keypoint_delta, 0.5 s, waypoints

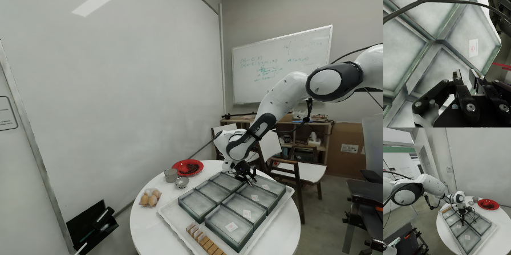R 295 534 757, 52 85 -4, 83 -52 -17, 22. Camera 628, -2 24 97, 100 9 0

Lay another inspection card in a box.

R373474370432516505424542481
